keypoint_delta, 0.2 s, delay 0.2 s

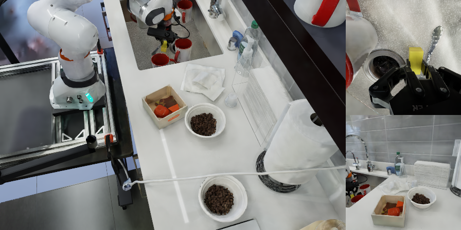R -41 1091 1186, 2 100 6, -95 0 30, 29. Camera 942, 0 84 55, 100 0 0

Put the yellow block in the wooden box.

R500498499476500509530501492
